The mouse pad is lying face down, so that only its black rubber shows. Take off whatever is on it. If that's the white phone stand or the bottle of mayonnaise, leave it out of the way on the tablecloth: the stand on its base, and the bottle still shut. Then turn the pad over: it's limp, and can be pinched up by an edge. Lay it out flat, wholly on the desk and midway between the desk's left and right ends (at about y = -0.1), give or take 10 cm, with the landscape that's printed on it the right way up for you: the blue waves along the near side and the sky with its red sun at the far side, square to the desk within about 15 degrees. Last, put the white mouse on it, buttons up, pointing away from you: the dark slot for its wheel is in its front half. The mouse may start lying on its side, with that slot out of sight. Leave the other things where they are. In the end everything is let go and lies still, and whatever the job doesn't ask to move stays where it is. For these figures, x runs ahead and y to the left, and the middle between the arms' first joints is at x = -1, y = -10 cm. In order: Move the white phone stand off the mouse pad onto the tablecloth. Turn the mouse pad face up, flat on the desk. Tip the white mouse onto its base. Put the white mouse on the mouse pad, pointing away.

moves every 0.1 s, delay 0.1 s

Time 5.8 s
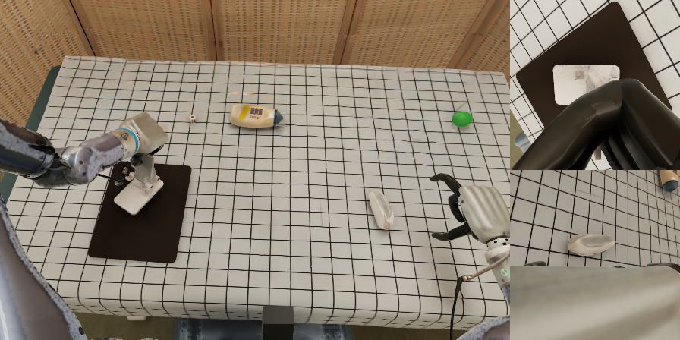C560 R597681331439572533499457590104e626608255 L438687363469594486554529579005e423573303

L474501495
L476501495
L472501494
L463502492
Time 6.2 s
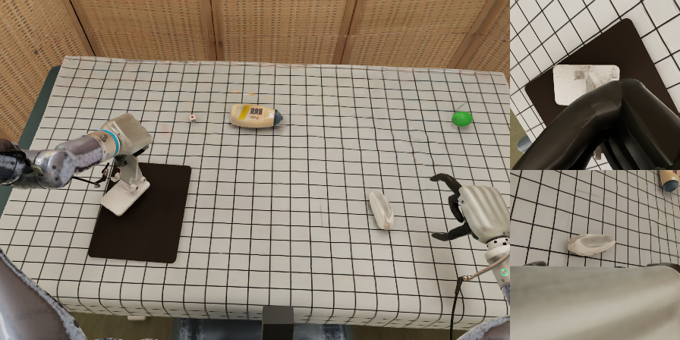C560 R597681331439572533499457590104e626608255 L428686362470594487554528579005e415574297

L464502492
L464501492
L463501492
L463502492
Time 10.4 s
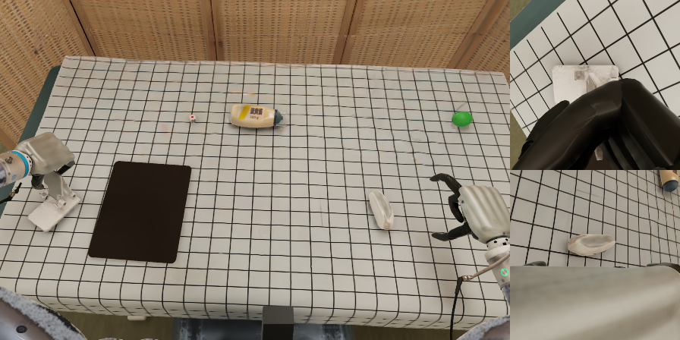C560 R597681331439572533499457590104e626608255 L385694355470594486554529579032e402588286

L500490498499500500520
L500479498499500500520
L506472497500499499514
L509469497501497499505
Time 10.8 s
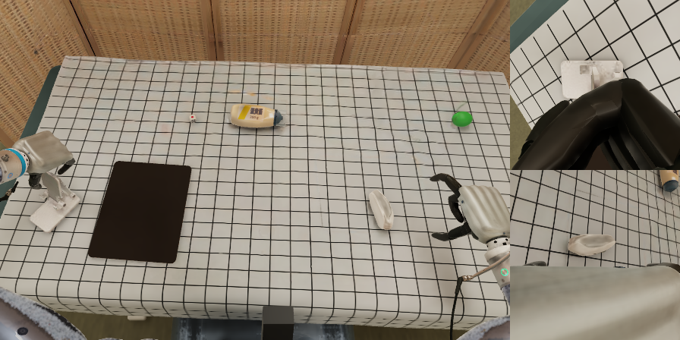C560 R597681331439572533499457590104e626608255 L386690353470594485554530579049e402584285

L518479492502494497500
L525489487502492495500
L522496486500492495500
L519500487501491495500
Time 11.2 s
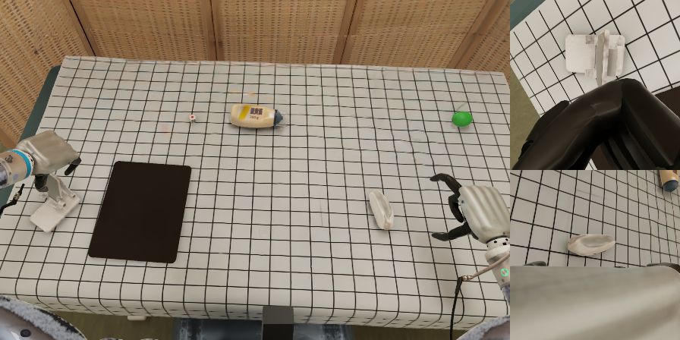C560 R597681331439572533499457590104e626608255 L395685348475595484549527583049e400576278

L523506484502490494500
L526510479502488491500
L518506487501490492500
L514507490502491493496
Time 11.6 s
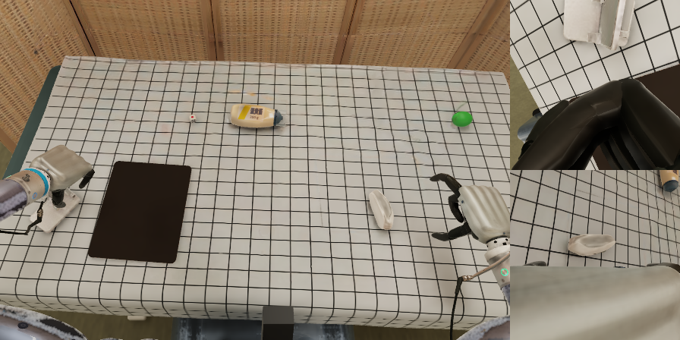C560 R597681331439572533499457590104e626608255 L404688341483597483542523588050e396578271

L517512487504491494500
L522517480503489493500
L513510488502492496500
L512510489502493496500
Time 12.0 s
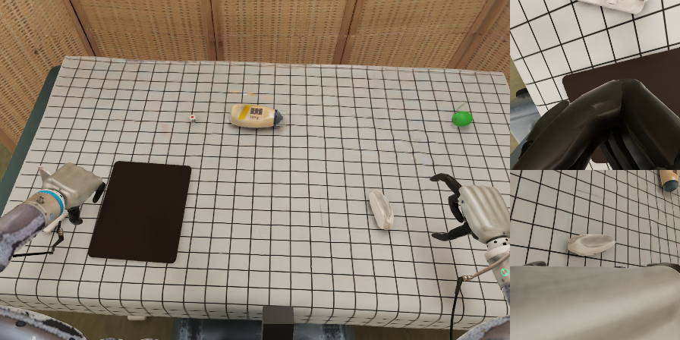C560 R597681331439572533499457590104e626608255 L412693334493599485533517593050e395583271

L516514486503491495500
L521519479503490493500
L512511488503493496500
L512511488502493496494
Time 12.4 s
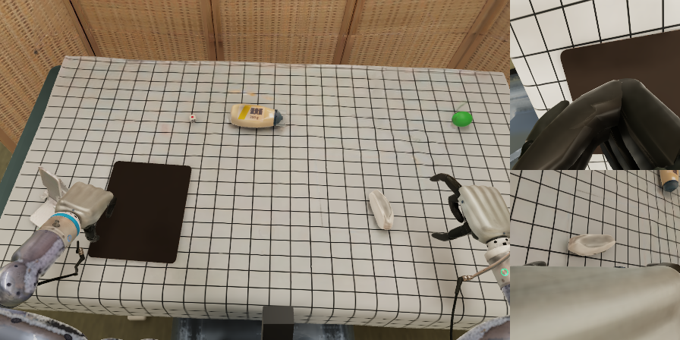C560 R597681331439572533499457590104e626608255 L419699327502599487524512596050e394592269

L515513486503492495494
L517515482502492495500
L512511488503493497500
L510509491502494497500
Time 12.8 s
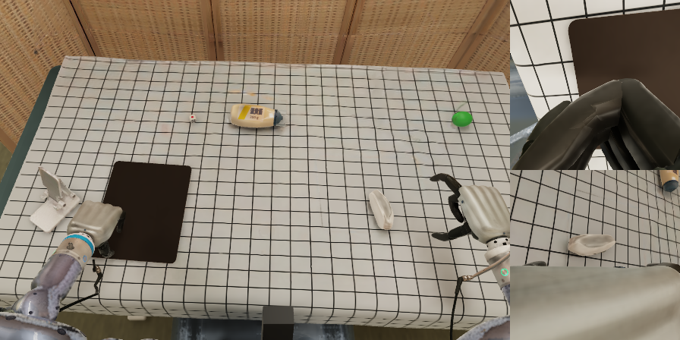C560 R597681331439572533499457590104e626608255 L426705321510599491515507599046e394602265

L507507492502495497500
L504505494502496498500
L501505495501497500500
L501504497501498500500
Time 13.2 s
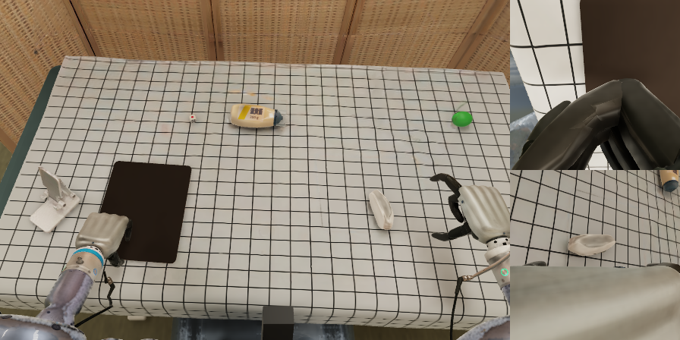C560 R597681331439572533499457590104e626608255 L430708317515599494510505599045e395610261

L501503497501497499500
L500503497
L500503497501498500500
L499503498501498500500
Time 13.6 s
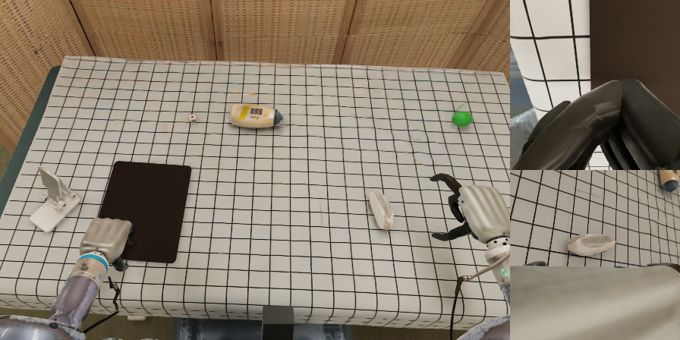C560 R597681331439572533499457590104e626608255 L432710315517598495507504600045e395613259

L498502499
L496500501
L496499501
L495499501
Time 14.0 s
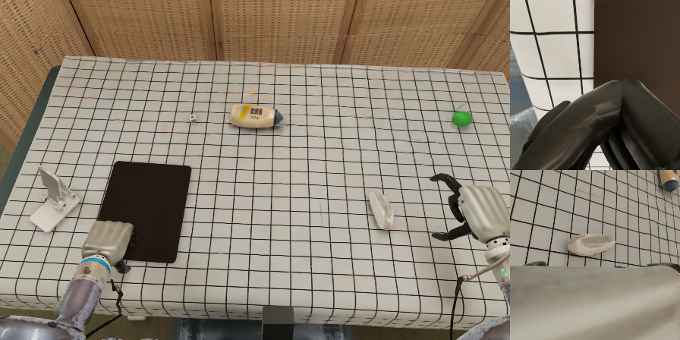C560 R597681331439572533499457590104e626608255 L433711315518598495506504600045e396614259

L495499501
L496499502
L496499501
L497500501
L498500501
hold
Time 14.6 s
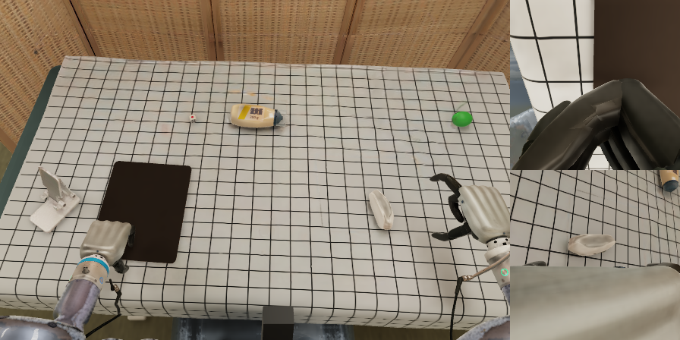C560 R597681331439572533499457590104e626608255 L432711315517598495506504600045e396614258

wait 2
L500508501
L500517501
L503517499
L504512498
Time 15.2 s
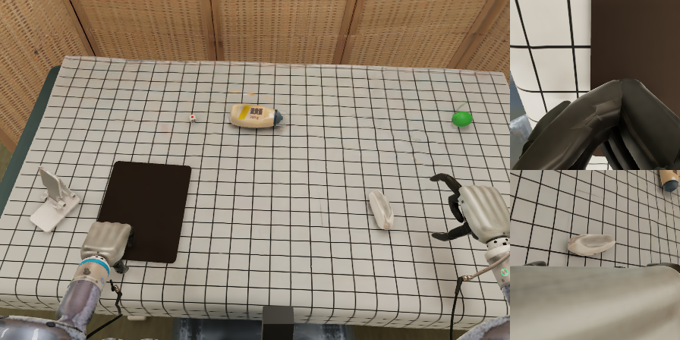C560 R597681331439572533499457590104e626608255 L431714315516599496505503600045e397617258

L503507499500500500488
L503505498499500499488
L502504496499500499467
L501503496499500500471
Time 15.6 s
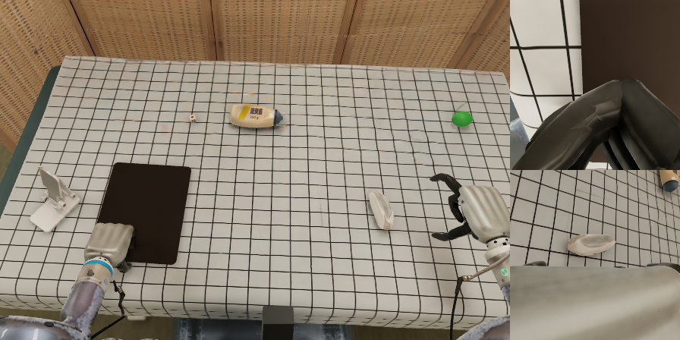C560 R597681331439572533499457590104e626608255 L431716316517599497505502600033e398619258

L501502498
L502501498
hold
L501494502494500500497
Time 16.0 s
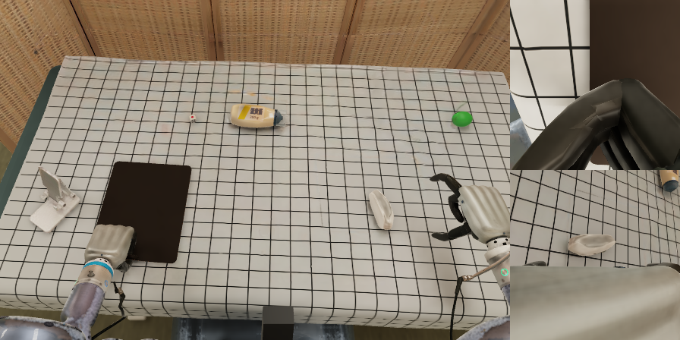C560 R597681331439572533499457590104e626608255 L431717315517599496505503600008e398618260

L501488506488500500497
L501478512485500500497
L501475512482500500497
L504465514483500500497
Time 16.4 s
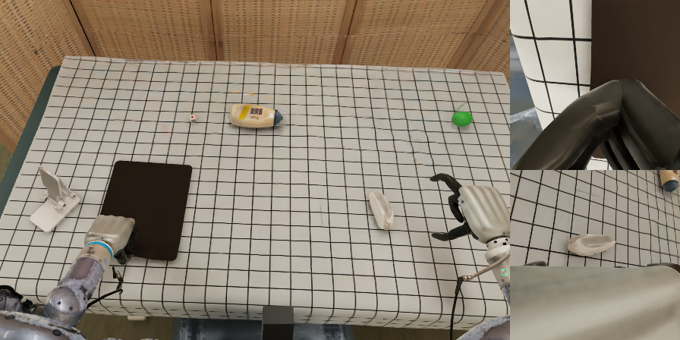C560 R597681331439572533499457590104e626608255 L432711317516596477505522597008e397606271

L508458514484500500497
L511450514484500500497
L513445515485500500497
L514445515487500500497
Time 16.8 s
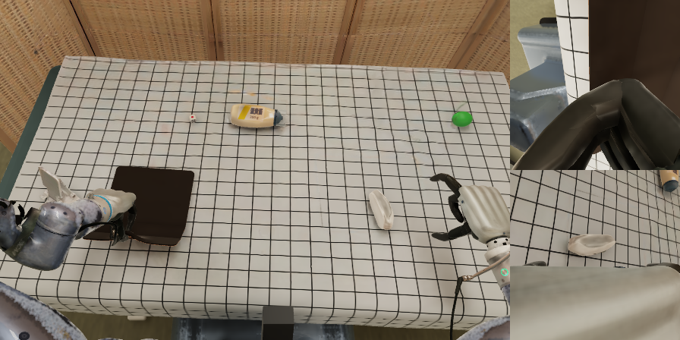C560 R597681331439572533499457590104e626608255 L435694321514588454505546589008e407577289

L515447516488499500497
L514454514491498499497
L515466514496497498497
L516464517497496498497
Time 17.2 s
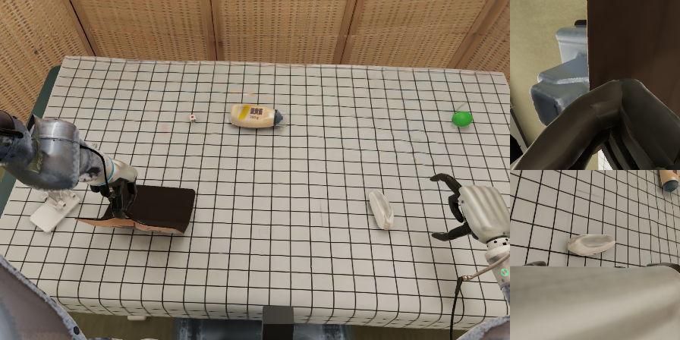C560 R597681331439572533499457590104e626608255 L437678324510579440506560580008e426554293

L512475512498497498497e499492491
L515472509497495497497e493496491
L511462510495498500497
L516455515495497499497
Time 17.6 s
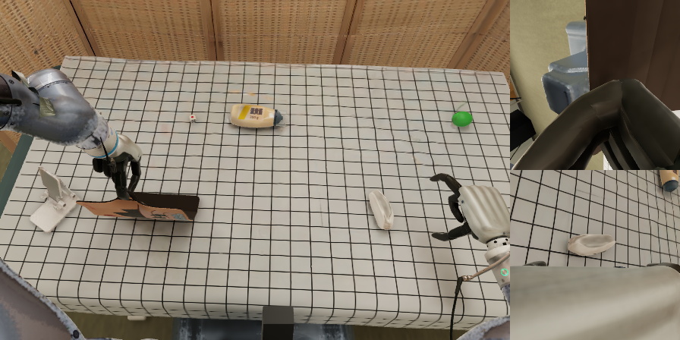C560 R597681331439572533499457590104e626608255 L442663330512576436505564576008e429549290

L516456513494499499497
L515461511495499499497
L514466509496499499497
L508482504
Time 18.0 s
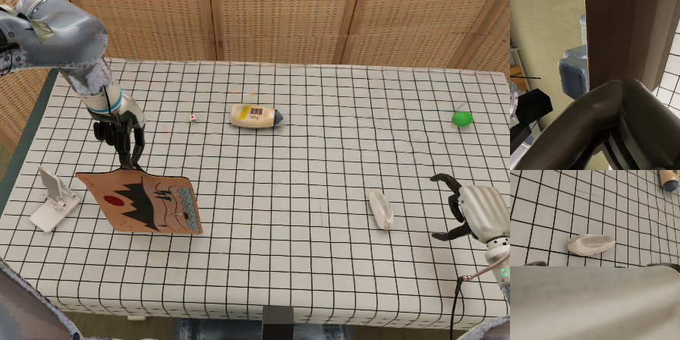C560 R597681331439572533499457590104e626608255 L448646335513571431504570572008e430548290

L504495501e498503502
hold
hold
hold
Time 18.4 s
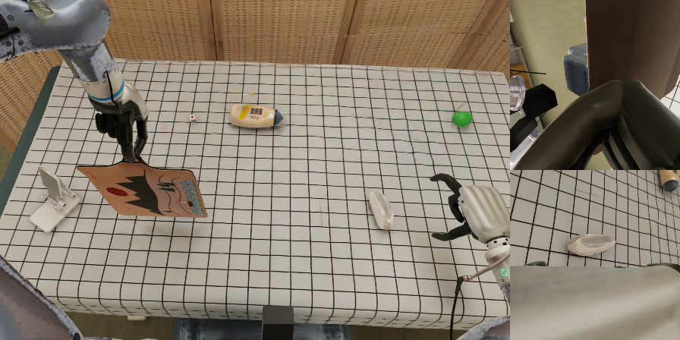C560 R597681331439572533499457590104e626608255 L449643336514570430504570571008e430548291

hold
hold
hold
hold
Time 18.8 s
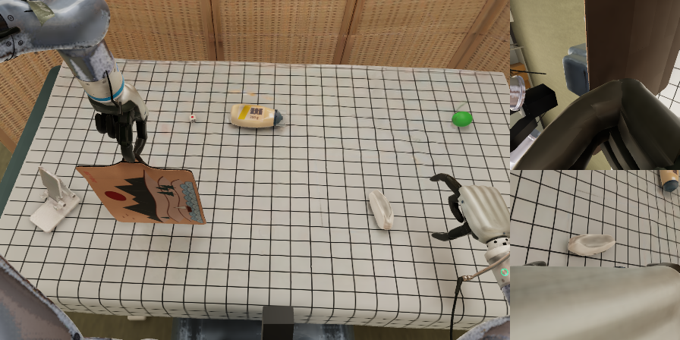C560 R597681331439572533499457590104e626608255 L449643336514570430504571571008e430548291

hold
hold
hold
hold
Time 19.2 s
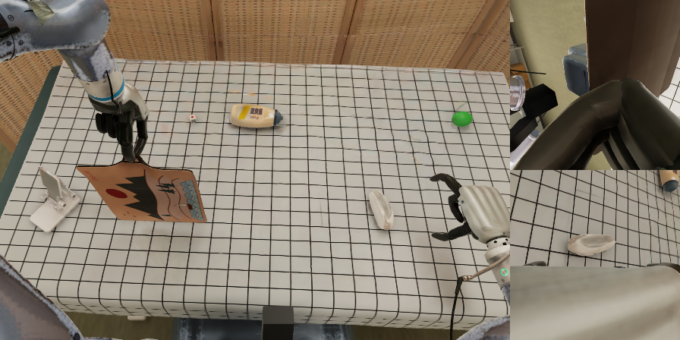C560 R597681331439572533499457590104e626608255 L449643336514570430504570571008e430548291

hold
hold
hold
hold
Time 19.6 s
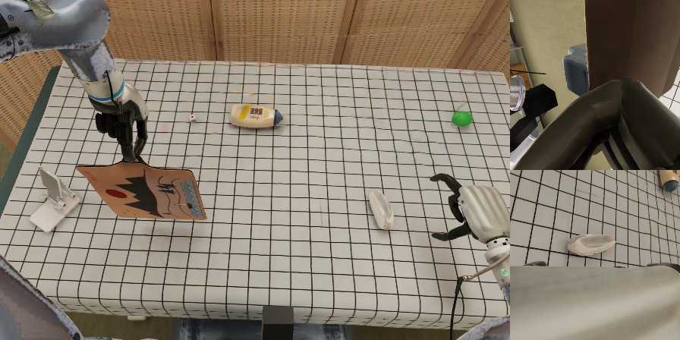C560 R597681331439572533499457590104e626608255 L449643336514570430504570571008e430548291

hold
hold
hold
hold
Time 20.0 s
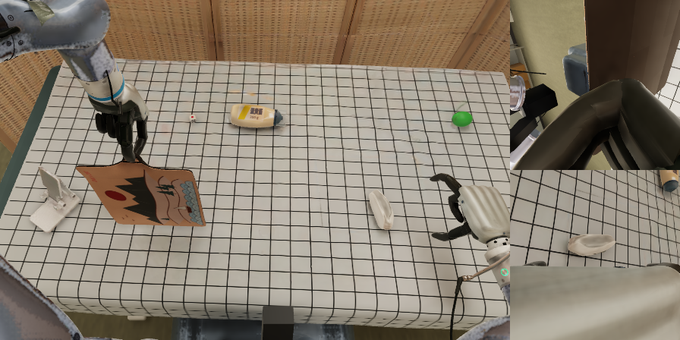C560 R597681331439572533499457590104e626608255 L449643336514570430504570571008e430548291

hold
hold
hold
hold
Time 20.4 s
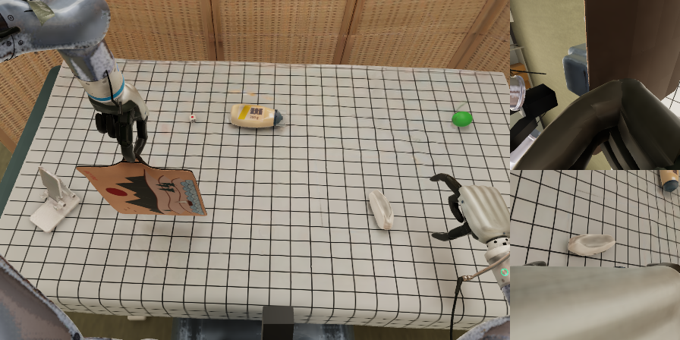C560 R597681331439572533499457590104e626608255 L449643336514570430504570571008e430548291

hold
hold
hold
hold
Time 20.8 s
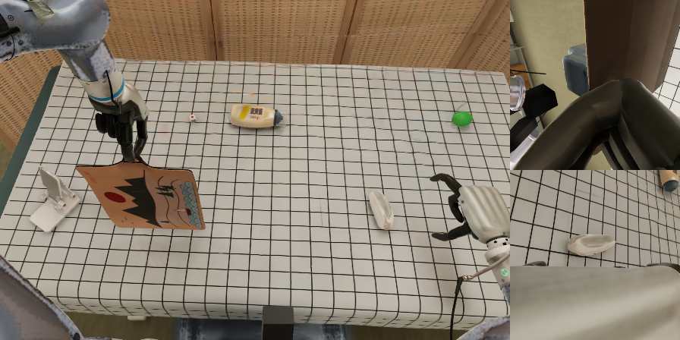C560 R597681331439572533499457590104e626608255 L449643336514570430504570571008e430548291

hold
hold
hold
hold
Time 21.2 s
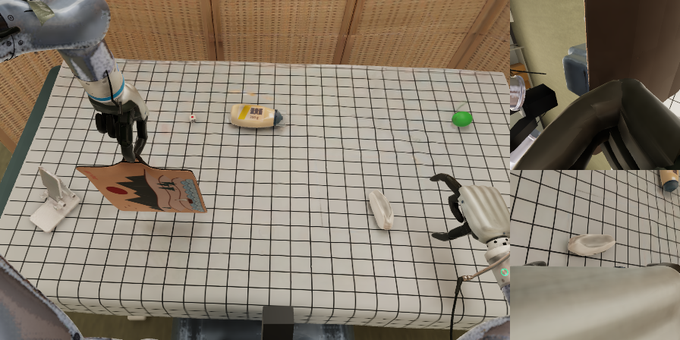C560 R597681331439572533499457590104e626608255 L449643336514570430504570571008e430548291

hold
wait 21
L500500500500506500497
L501500500500512500497
L502500501500516500497
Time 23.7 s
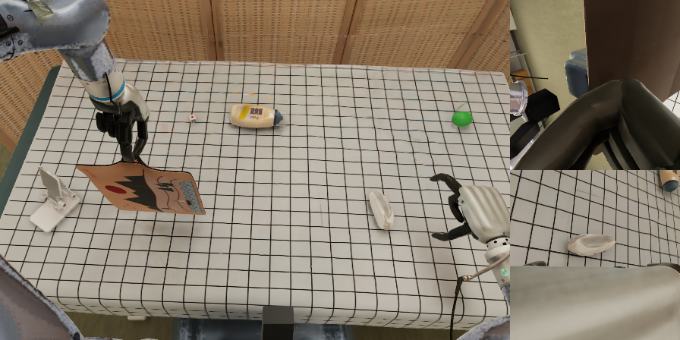C560 R597681331439572533499457590104e626608255 L449643336509570429508571570008e430548291

L502501500500518500497
L503501501500518499497
L503501500500518499497
L503501501500518499497
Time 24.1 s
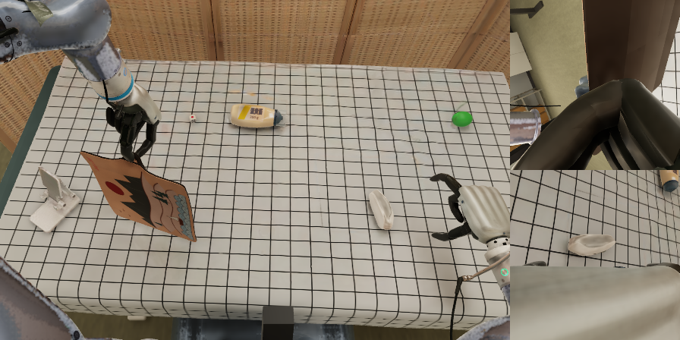C560 R597681331439572533499457590104e626608255 L449643336488570429527571565008e429549291

L503501500500518500497
L503500500500518500497
L503500500499519499497e492508502
L503501499499518499497e491509502
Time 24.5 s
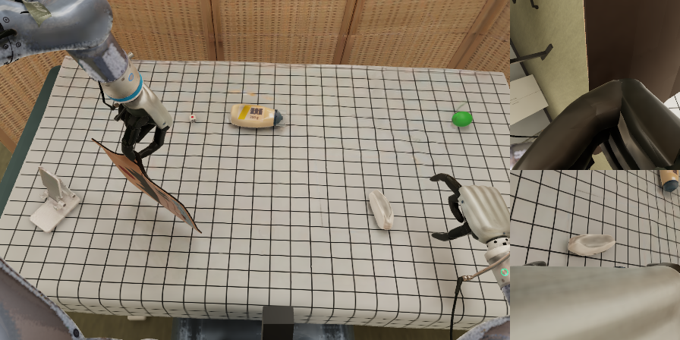C560 R597681331439572533499457590104e626608255 L450643337469570436545571555008e427551291

L501501500500518500497
L501501500500518500497
L502501499499518500497
L502501498499518500497
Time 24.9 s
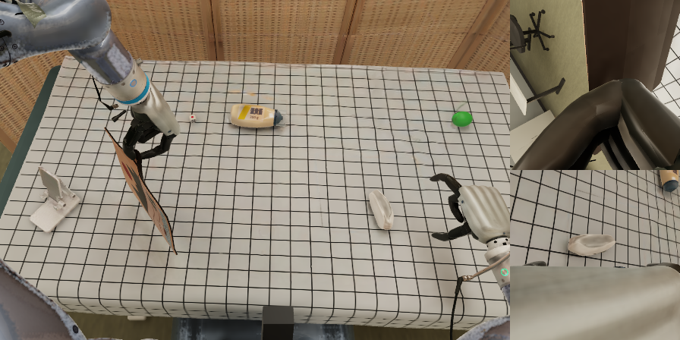C560 R597681331439572533499457590104e626608255 L450643337454570445557571542008e425553292

L502500499500518499497
L502500499500518499497
L502501498499518500497
L506504498499517500497
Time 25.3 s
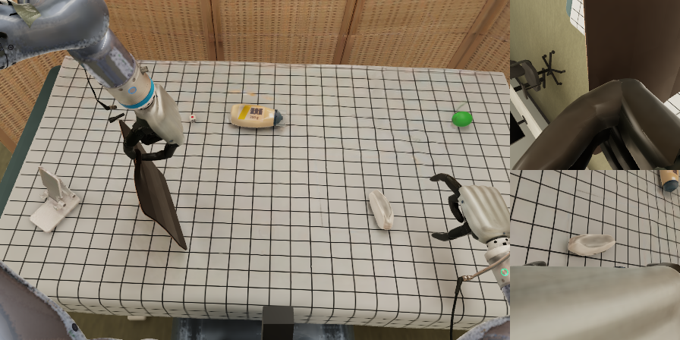C560 R597681331439572533499457590104e626608255 L451643337440570461567571525008e423555292

L510506499499515499497e496511506
L520511499500510498497e499513509
L527516499500506497497
L532517499500505496497
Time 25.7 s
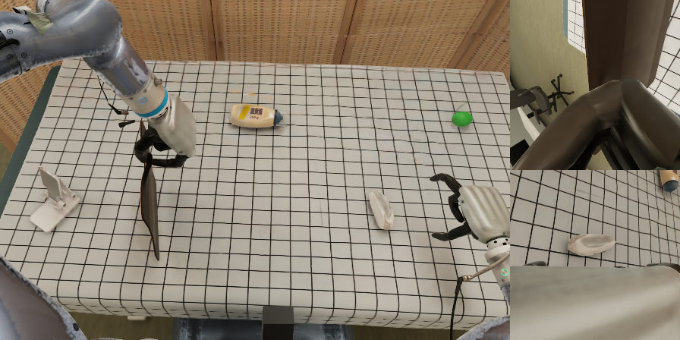C560 R597681331439572533499457590104e626608255 L456647337434571474571570509008e423559295

L534516500501504497497
L531515500501503497497
L531514500500503497497
L532514500500503496497
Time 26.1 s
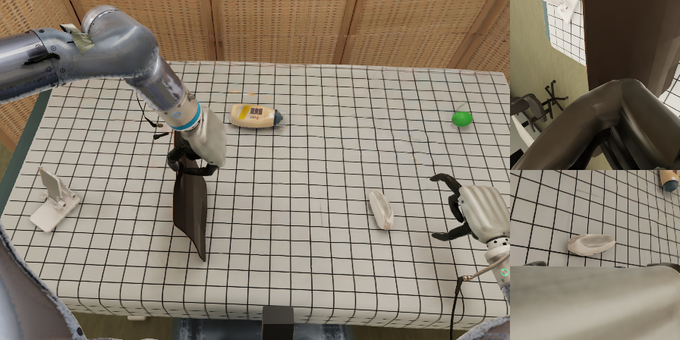C560 R597681331439572533499457590104e626608255 L469653337437574477575566506008e427563300

L535514500501503496497
L520508500
L520509499500502498497e506513509
L527514500500502497497e508518511
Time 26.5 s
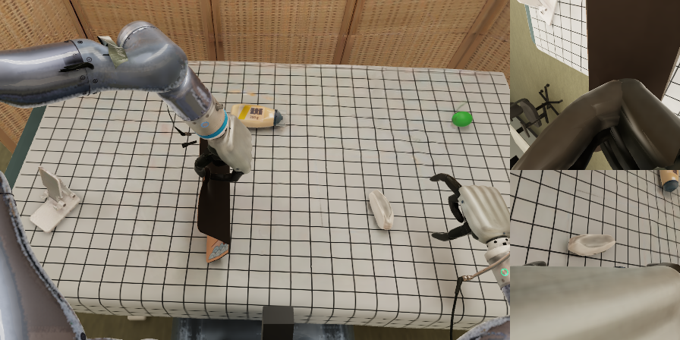C560 R597681331439572533499457590104e626608255 L481658337440577479578562504008e432566305

L533517499500503496497
L520509500501502497497
L518511500501502497497
L524518500500502496497
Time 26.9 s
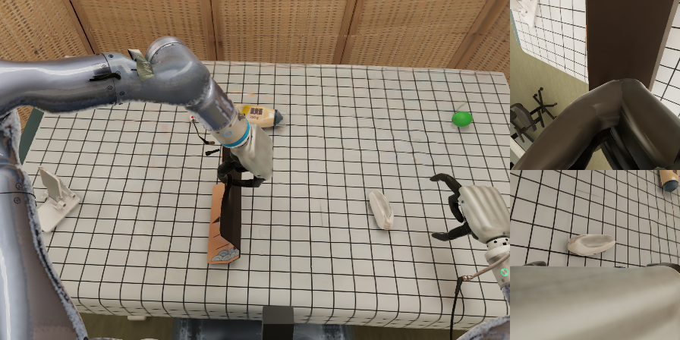C560 R597681331439572533499457590104e626608255 L491663336443580481581559502008e436572308

L530522499500502496497
L518513500
L518513500500502497497
L524518501500502496497
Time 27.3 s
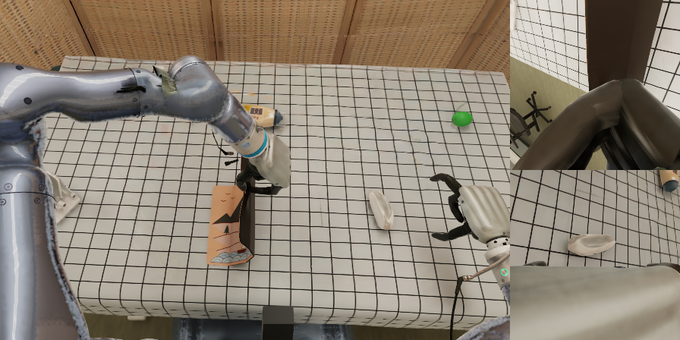C560 R597681331439572533499457590104e626608255 L499670336446582482583555501008e440577311

L529522499500502496497
L528523499500502496497e513527506
L528524499500501495497e512529505
L524522499500501496497
